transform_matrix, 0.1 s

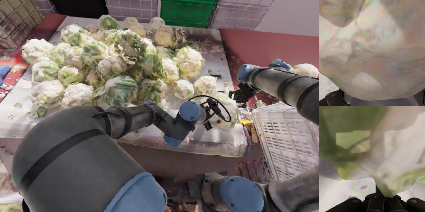R 416 -474 78, -22 51 -83, 92 40 0, 0. L 347 -317 78, 21 -54 -81, -93 -37 1, 74. Camera 70 2 757, 49 -9 -87, -9 -99 5
right matrix: -0.335 0.916 -0.222 0.416 0.761 0.402 0.509 -0.474 0.555 0.001 -0.832 0.078; gripper: 0.000
left matrix: 0.300 -0.931 0.208 0.347 -0.756 -0.365 -0.543 -0.317 0.582 0.006 -0.813 0.078; gripper: 0.074

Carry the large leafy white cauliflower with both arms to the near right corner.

right matrix: -0.449 0.840 -0.305 0.426 0.694 0.543 0.472 -0.508 0.562 0.000 -0.827 0.074
left matrix: 0.416 -0.859 0.300 0.332 -0.693 -0.513 -0.507 -0.367 0.589 0.003 -0.808 0.077
